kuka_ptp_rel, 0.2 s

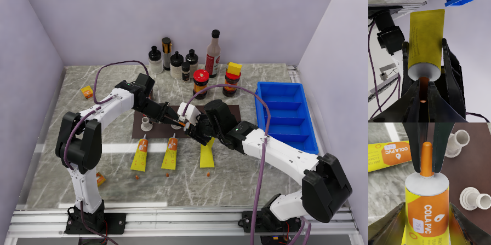R joints 40 80 55 -14 -12 -29, 286 -38 155, 45 65 -61, 89 -36 27, 41. L joints -23 110 85 -51 54 -82, 302 10 174, -18 -80 -57, 83 -44 35, 11. Camera -181 1 957, 53 -1 -85, -1 -100 0

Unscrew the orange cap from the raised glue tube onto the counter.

R: PTP_REL {A1 -0.08, A2 0.01, A3 0.01, A4 0.05, A5 -0.08, A6 -0.05}
R: GRIP(0.0)
L: PTP_REL {A1 0.15, A2 -1.09, A3 -1.43, A4 -0.37, A5 -0.23, A6 -1.87}
L: GRIP(0.0)
